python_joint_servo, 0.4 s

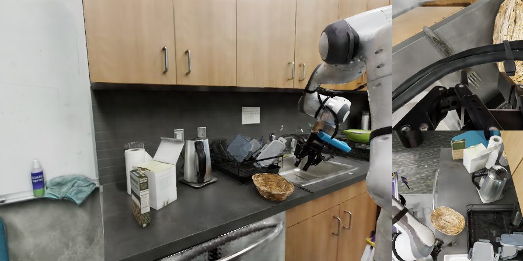R joints -11 10 -51 -123 40 116 -44, 345 -397 233, 34 33 -88, 56 68 47, 44. Camera 24 541 523, 74 -66 -12, -67 -75 -3
arm.servo_j([-0.190, 0.168, -0.884, -2.155, 0.691, 2.030, -0.763])
arm.gripper.move(0.044)

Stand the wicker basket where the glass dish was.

arm.servo_j([-0.139, 0.014, -0.877, -2.346, 0.678, 2.126, -0.659])
